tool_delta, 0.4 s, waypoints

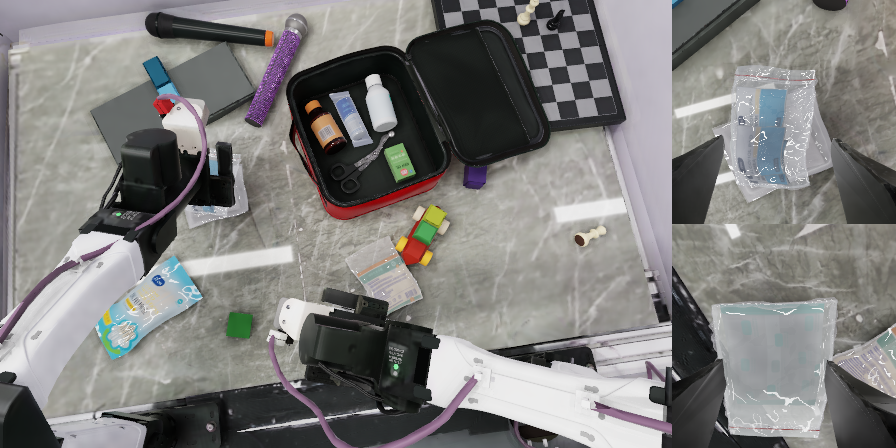R 20 708 -37, -36 93 8, 22 0 98, 77. L -224 689 231, 8 73 68, 99 0 -12, 85. Camera 767, -1 98 20, 100 1 0

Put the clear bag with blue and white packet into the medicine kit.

R518500484500506500495 L500500500500500500500
